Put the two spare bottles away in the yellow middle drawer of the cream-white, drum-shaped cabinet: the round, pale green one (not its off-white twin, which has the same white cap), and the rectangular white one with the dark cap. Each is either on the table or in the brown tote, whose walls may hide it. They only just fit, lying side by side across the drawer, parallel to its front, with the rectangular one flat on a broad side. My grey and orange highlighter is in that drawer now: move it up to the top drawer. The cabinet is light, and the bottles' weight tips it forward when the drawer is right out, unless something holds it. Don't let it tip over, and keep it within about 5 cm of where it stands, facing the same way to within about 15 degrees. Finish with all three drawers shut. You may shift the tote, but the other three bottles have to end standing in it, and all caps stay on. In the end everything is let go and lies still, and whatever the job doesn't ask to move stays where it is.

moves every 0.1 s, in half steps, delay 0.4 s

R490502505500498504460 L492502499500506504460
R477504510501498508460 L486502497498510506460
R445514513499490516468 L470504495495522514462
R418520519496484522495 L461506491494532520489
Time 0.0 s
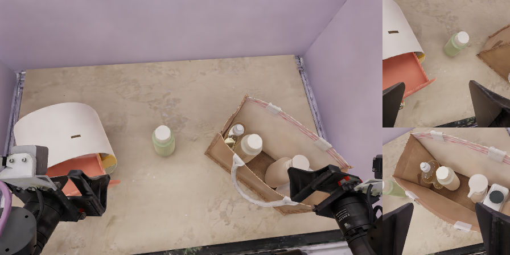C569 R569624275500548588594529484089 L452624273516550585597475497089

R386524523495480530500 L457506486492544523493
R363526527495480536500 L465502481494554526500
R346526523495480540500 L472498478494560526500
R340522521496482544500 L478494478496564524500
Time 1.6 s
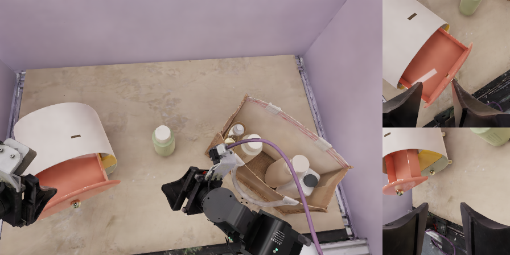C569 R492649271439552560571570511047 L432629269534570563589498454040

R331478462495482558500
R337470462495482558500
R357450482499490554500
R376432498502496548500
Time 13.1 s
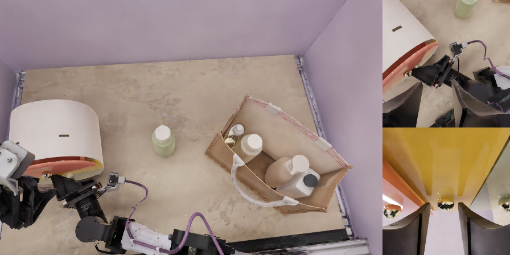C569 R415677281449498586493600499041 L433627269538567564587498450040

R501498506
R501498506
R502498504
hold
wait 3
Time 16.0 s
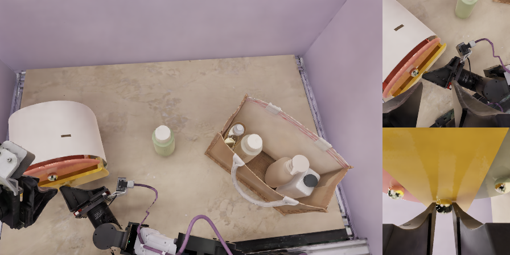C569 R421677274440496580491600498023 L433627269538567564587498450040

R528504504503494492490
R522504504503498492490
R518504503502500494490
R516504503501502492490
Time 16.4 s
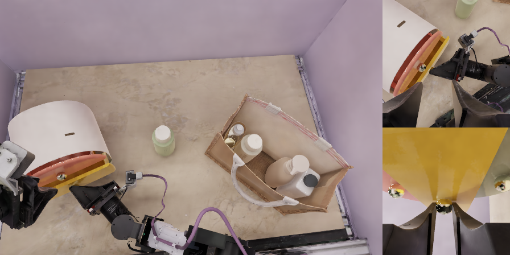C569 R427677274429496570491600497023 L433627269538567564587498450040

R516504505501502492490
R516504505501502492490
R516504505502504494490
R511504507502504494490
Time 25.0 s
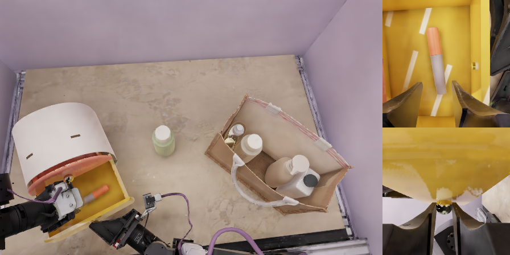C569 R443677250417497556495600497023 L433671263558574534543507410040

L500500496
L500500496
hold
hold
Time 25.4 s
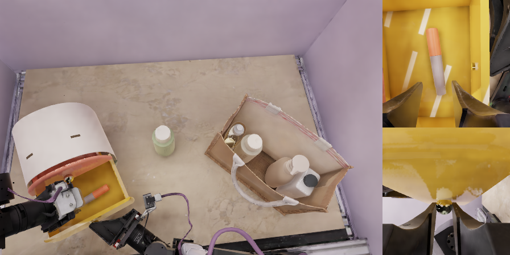C569 R443677250417497556495600497023 L433672263558574533543506410040

hold
hold
L500514504498498502500
L499528506498498504500
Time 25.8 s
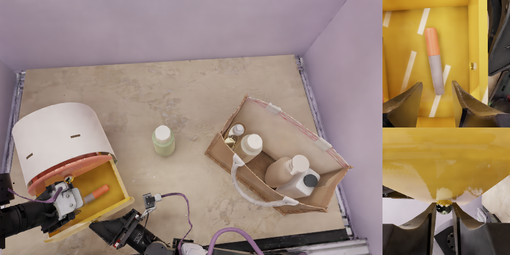C569 R443677250417497556495600497023 L433672262559574533543506410040

L499544512498500506500
L494554520499500508500
L490548523503498510500
L486544523505496510500
L484530523507496511500
L485524517505496508500
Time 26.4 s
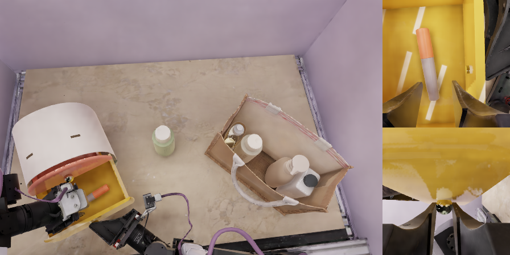C569 R443677250417497556495600497023 L435676261560574529542502409040

L487510517505498506500
L489504515505498506500
L491502513505498506460
L491502513505498506460
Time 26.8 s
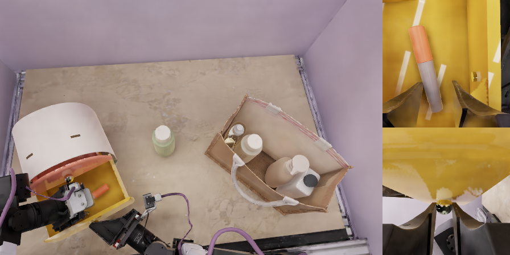C569 R443677250417497556495600497023 L435682262560575528541501409040

L491502511505498506474
L489502511504498504481
L489502511503498506481
L489502509504498504481
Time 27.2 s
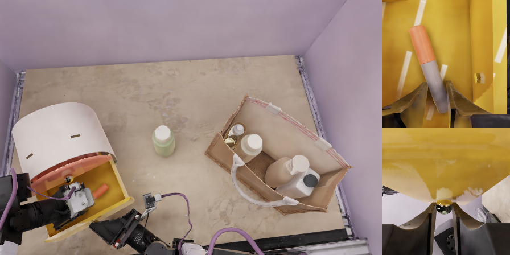C569 R443677250417497556495600497023 L435683262559575529541502409023

L493502507
L494502505
hold
hold
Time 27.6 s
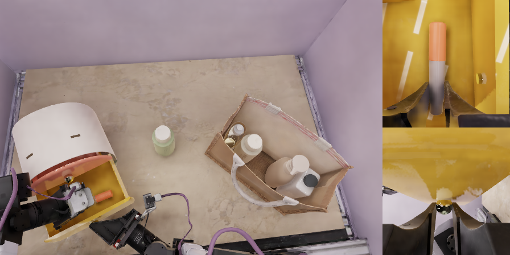C569 R443677250417497556495600497023 L435683263559575530541503409019

hold
hold
L498486498
L498470498
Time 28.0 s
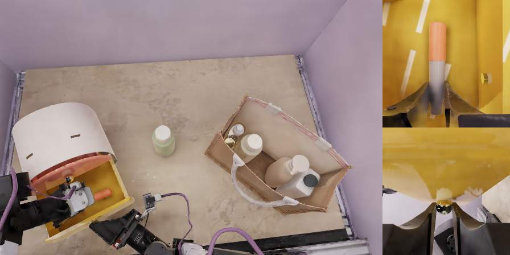C569 R443677250417497556495600497023 L434683264558576531541505409019

R498500502498500502525 L495440494498496500490
R498500502498500502525 L491410493500490500490
R498500502498500502523 L489388487500476496490
L492382475499464492490
R507496489 L503388470493456485490
R518496477 L510392471491452483490
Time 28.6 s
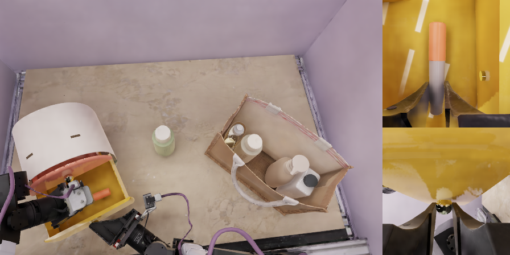C569 R443677250417498556495600497034 L434680264557576531542505410019

R532482458502496498500 L514400479490450479490
R541464445504496494500 L509404485490448477490
R526422450509492491500 L505408492490446477490
R507400468515492485500 L500410500492446479490
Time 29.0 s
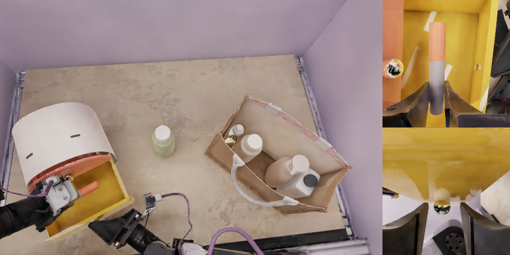C569 R443677250418498557496600497046 L431665264553574541553508416019

R490404501518492477500 L493422511492446481490
R478420520519492469500 L484434521490446481490
R464438541519492461500 L475448532487446483490
R461450555520490457500 L469456540489446485490
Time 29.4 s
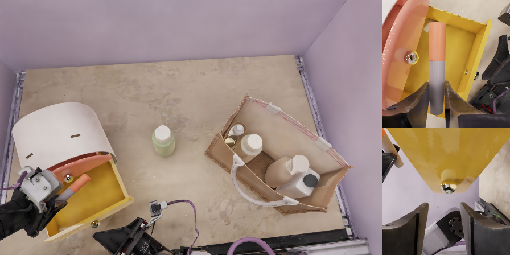C569 R448672244416500555499600498046 L432650264548570553574500433019

R457474577520488450500 L471464538493454489490
R454492590521486446500 L473466534499460492490
R455518603519484441500 L482468525504472496490
R453546606517482437500 L486470519508482499490
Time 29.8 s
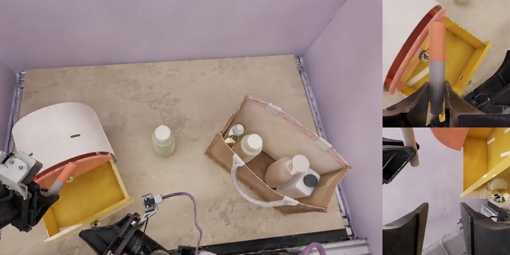C569 R446655248416502555507600506046 L430642267540571559588489454019

R447588582513482441500 L491472513512490503490
R445608558508482449500 L493472511512494503490
R449594528503484464500 L493472511514496505490
R452564516502486480500 L495472512514498505490
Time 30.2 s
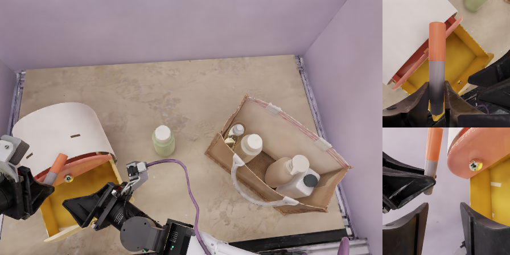C569 R440644266418511556524596516046 L427641270533573560594482470019

R463530511501490492500 L495474510512498503490
R471508508502492498500 L498480506510500503490
R481500506502494500500 L500490502
R488502505
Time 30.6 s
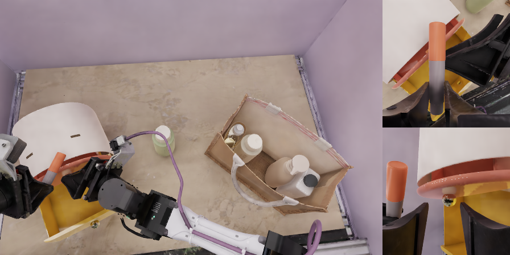C569 R433656278420528553544588520046 L426640271532573561595482473019

R490506505
R490508503
R490508503
R490508503
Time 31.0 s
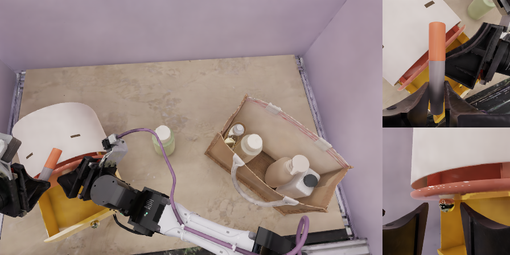C569 R430657278419529551545587521046 L426637272530570564595485473019

R492504501
R496500502
R498494500
R500492500
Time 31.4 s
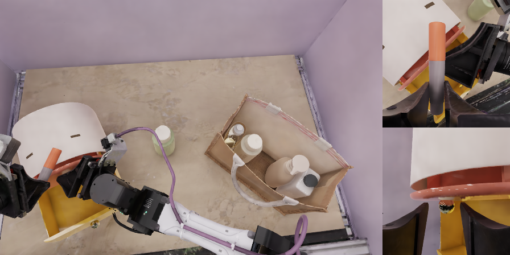C569 R429658278419530550545587521046 L426637272530570565595485472019

R500492500
R500492502
R500492502
R500494500
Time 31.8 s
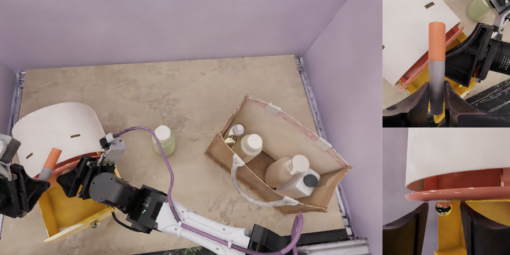C569 R429659278418530549545586522046 L426637272530570565595485472019

R500494500
R500494500
R500494500
R500494500
R500496500
R500496500
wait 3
R500498500500500500460
R500498500500500500460
R500498500500500500466
R500498500500500500479
R500498500500500500479
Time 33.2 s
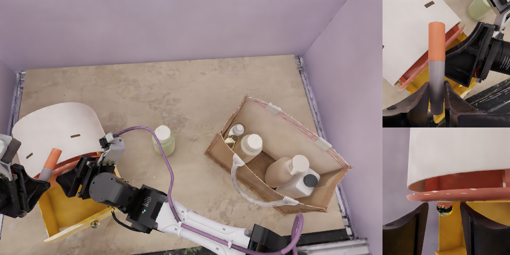C569 R429659278418530549545586522041 L426637272530570565595485473019

R500498500500500500478
hold
R500500500
R502500496
R505500492
R509502483498498500490
R512502475
R517502469498496500490
R523502466
R525502460496496498490
R528502456494494496490
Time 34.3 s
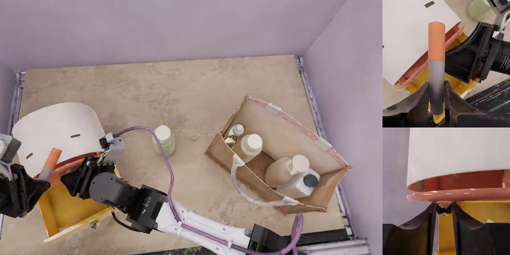C569 R429659278418530549545586522023 L426637272530570565595485473019

R524502458494494496490
R522504458494494496490
R517504461494494496490
R515504463494494496490
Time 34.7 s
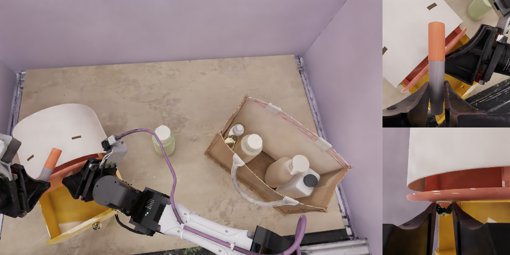C569 R430659277418529549544587523023 L426637272530570565595485472019

R513502467496494496490
R511502467496494496490
R511502467496496496490
R511502467496494496490
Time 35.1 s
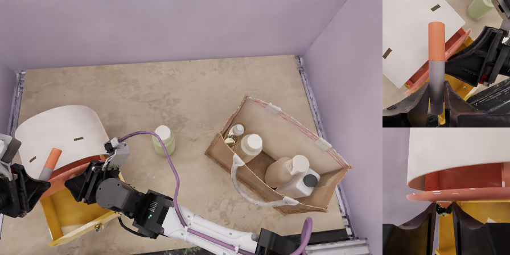C569 R432659275418529549545587523023 L426637272530570565595485472019

R510504471496496498490
R506504478496496498490
R501502486
R499502492
R497502494
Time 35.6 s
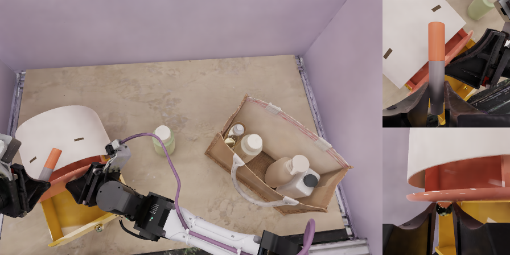C569 R433659274418530549545586522023 L426637272530570565595485472019

R497502494
R499502494
R498502496
R498502496
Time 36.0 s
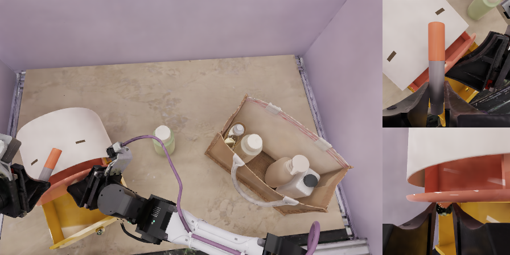C569 R434659272418531548546586522023 L426637272530570565595485472019

R498502496
R498502496
R498502496
R498502496
R498502496
R498502496
R498502496
R498502496
R498502496
R498502496
R498502496 L499502512500502502490
R498502496 L500504524499504506490
L502506550501508510490
L500508574504512518490
L494508590508512523490
L486508595512510525490
L482506577514506521490
L481504559517502517490
L483504537517500513490
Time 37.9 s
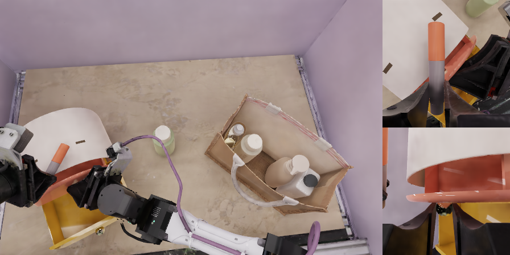C569 R434659272418531548546586522023 L428641277533573559593484467019

L486514525513498511490
L487514515509498509490
L489514507505498508490
L490516503501498508490
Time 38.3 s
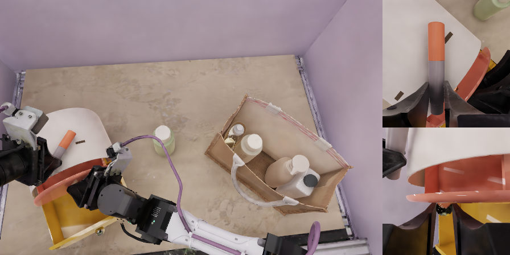C569 R434659272418531548546586522023 L427645287532575558592490463019

L490516501499498508490
L490516499497498508490
L490516499495496508490
L490516499495496508490
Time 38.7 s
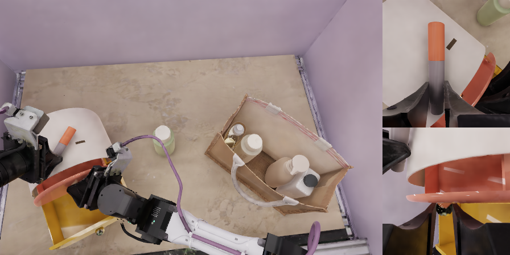C569 R434659272418531547545586522023 L426645289531572562592493462019

L490516499495496508490
L490516497496498506490
L490514497496496506490
L492516497496498506490
R500500496 L490516497496496506490
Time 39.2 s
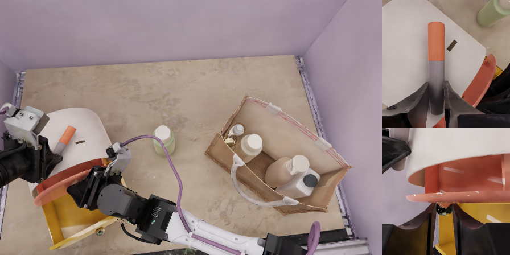C569 R434659272418531547545586522023 L426645289531571563592494461019

R503500492 L490516497496496506490
R507500487 L490516495494496505490
R512500479 L490516495494496505490
R516500473 L490516495494496505490
R518500473 L492516495494498505490
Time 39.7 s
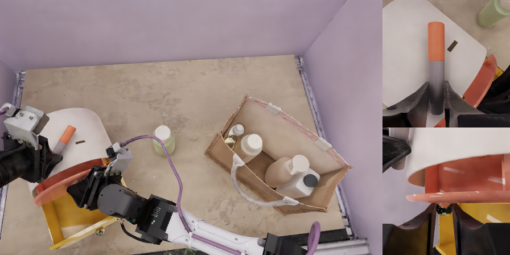C569 R434659272418531547545586522023 L426645289531571564592494461019

R516500475 L492516495494498505490
R516500477 L492516495494498505490
R513500483 L492516495494498505490
R513500487 L492516495494498505490
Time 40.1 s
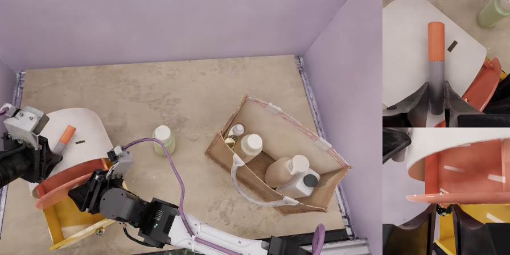C569 R435659269417532546545587522023 L426645289531570564592495461019

R508500495502506500490 L492516495494498505490
R506500501502506500490 L492516495494498505490
R504500502502506500490 L492516495494498505490
R504500504502506500490 L492516495494498505490
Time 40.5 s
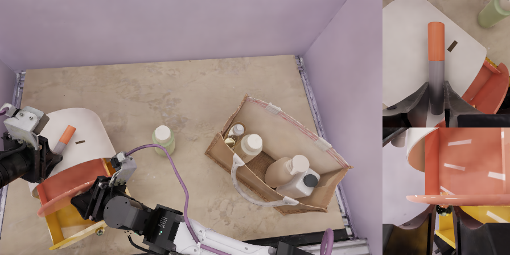C569 R437659265417532545545587522023 L426645289531570564592495461019

R504500504504506500490 L492514495494498505490
R504500504504506500490 L492516495494498505490
R502500504502506500490 L492516495494498505490
R501500506 L492516495494498505490
R501500508 L492516495494498505490
R501500508 L492516495494498505490
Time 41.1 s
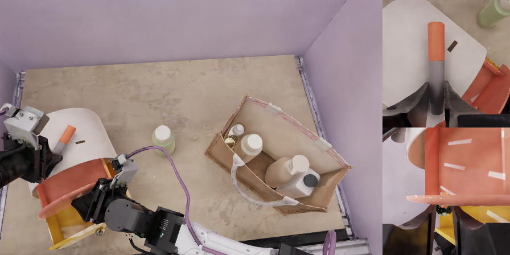C569 R438659264417532545545587522023 L426645289531570564592495461019

R501500508 L492516495494498505490
R501500508 L492516495494498505490
R501500508 L492516495494498505490
R501500508 L492516495494498505490
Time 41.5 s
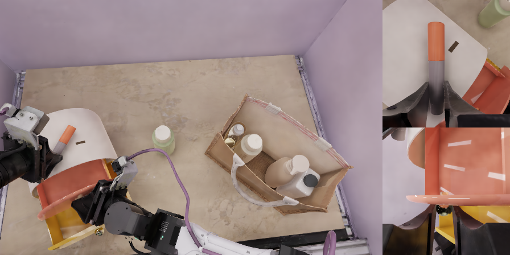C569 R438659263417532546545587521023 L426645289531570564592495461019

R501500508 L492516495494498505490
R501500508 L492516495494498505490
R501500508 L492516495494496505490
R501500508 L492516495494498505490
R501500506 L492516495494498505490
R501500506 L492516495494496505490
R500500504 L492516495494498505490
R499500506 L492516495494498505490
R500500504 L492516495494496505490
R500500504 L492514495494496505490
R500500504 L492516495494498505490
R504500498 L490516495494496505490
R506500495 L492516495494496505490
R511500483 L492516495494496505490
R518500471 L492516495494496505490
R523498460500502498490 L490516495494496505490
R528498454 L490516495494496503490
R528498454 L492516495494496503490
R528498454498502496490 L493516493492498503490
R528498456 L493516493492498503490
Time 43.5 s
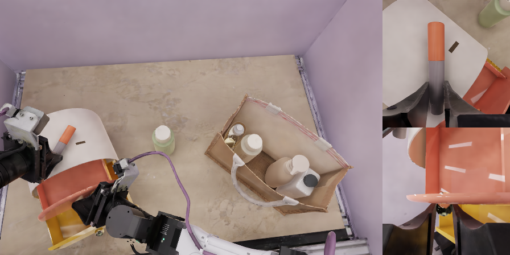C569 R438659262417530547544587522023 L426645289531570564592495461019

R528498456 L493516493492498503490
R525498462 L493516493492498503490
R521498468 L493516493492498503490
R516498477 L493516493492498503490
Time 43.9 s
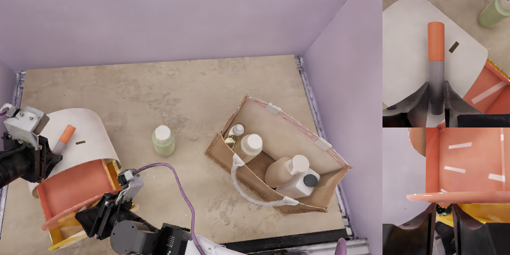C569 R442659256418530548545587522023 L426645290531570564592495461019

R513498485 L493514493492498503490
R511498489 L493516493492498503490
R509498489 L493516493492498503490
R509498489 L493516493492498503490
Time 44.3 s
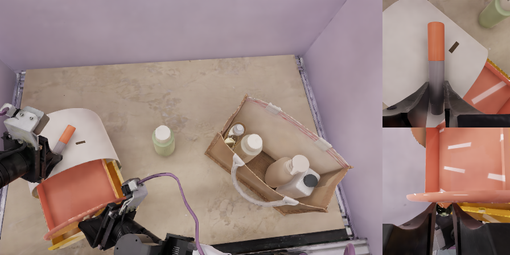C569 R444659251418530549545587522023 L426645290531570564592495461019

R509498489 L493514493492498503490
R509498491 L493516493492498503490
R509498493 L493516493492498503490
R506498499 L493516493492498503490
R504500502 L493514493492498503490
R502498504 L493516493492498503490
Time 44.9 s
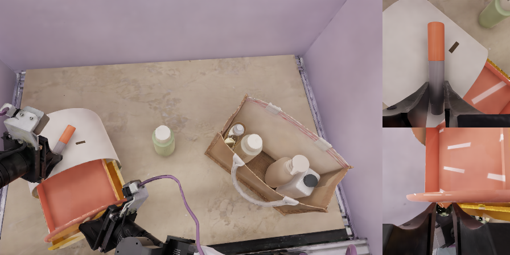C569 R444658250418531549545586522023 L426645290531570564592495461019

R501498506 L495514494492498503490
R501498506 L495514494492498503490
R499498506 L493514493492498503490
R499498506 L493514493492498503490
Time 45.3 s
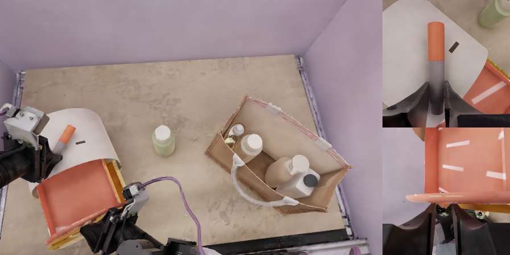C569 R445658249418532548546586522023 L426645290531570564592495461019

R499498506 L493514493492498503490
R499500506 L495514494492498503490
R500498504 L495514494492498503490
L495514494492498503490
L510474499502502496490
L526434502515508491490
L530432478516520495490
L528430454520530500490
L530446428524544506490
L532456408525552510490
L532466402527556512490
L537482399523560512490
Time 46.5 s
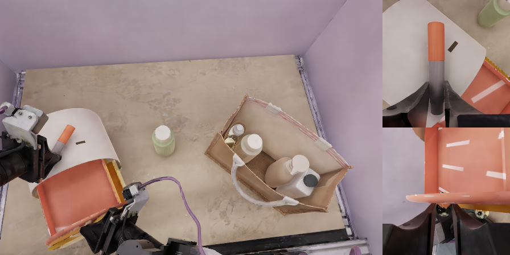C569 R445658249418532548546586522023 L427644289532571563591496459019

L533508412515562511490
L528524426513562513490
L526544448511562513490
L525554466513562513490
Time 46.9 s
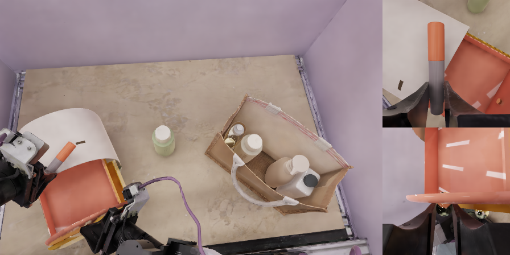C569 R445658249418532548546586522023 L428640277538569562582506443019

L524546480513554509490
L519534490514544505490
L518508498516530501490
L518490502514520495490
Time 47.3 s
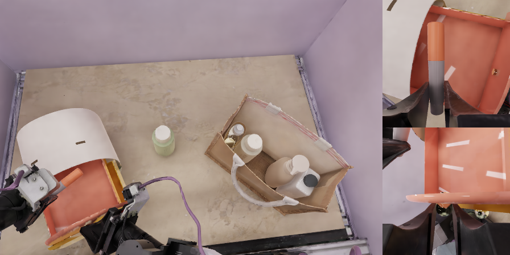C569 R445658249418532548546586522023 L429648266546573551563513424019

L520478504513512493490
L520476502511506491490
L520476502509504489490
L520476502509504489490
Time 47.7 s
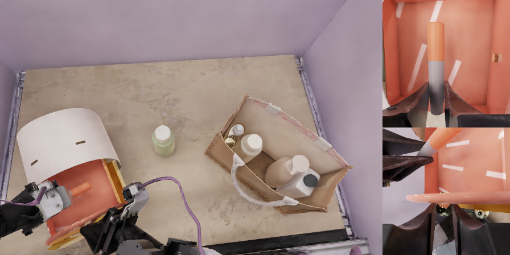C569 R445658249418532548546586522023 L429657263550576541547517413019

L518478502509504489490
L514480501507502491490
L510482501506500495490
L504486502
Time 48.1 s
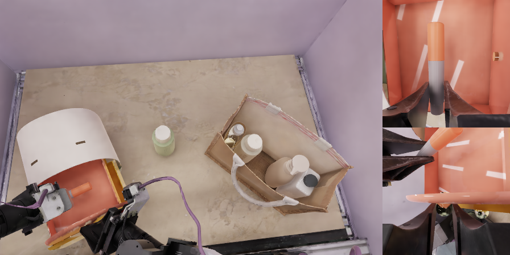C569 R445658249418532548546586522023 L429657264551576541544518412019

L502490502
L500496502
hold
hold
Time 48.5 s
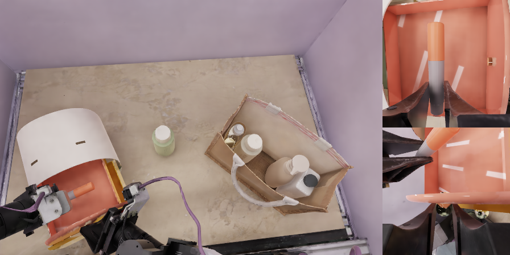C569 R445658249418532548546586522023 L431655263555572542543519412019

hold
L502516500
L504530498
L504542500
L504554500498500504490
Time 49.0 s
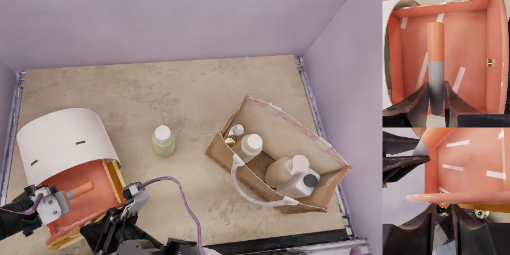C569 R445658249418532548546586522023 L431654264555572543544520412019

L499548506
L495540508
L489528509499496506490
L489522507499496506490
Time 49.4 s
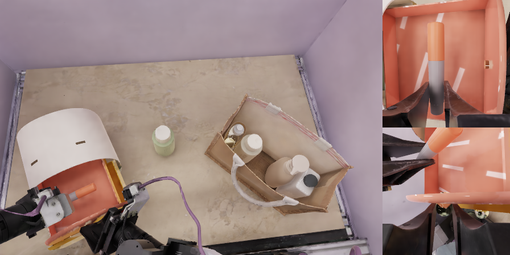C569 R445658249418532548546586522023 L433656263555571543544519412019

L490520505499498506514
L490520503499498506514
L490520501498498506513
L490520501498498506500
